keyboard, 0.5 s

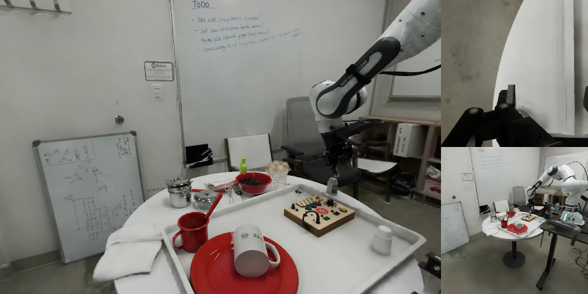R 458 312 762, 28 94 -17, -89 19 -42, 62. Camera 445, -1 26 97, 100 3 0

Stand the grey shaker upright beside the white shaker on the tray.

> d14 r2 w57 i9 e14 j9 x1
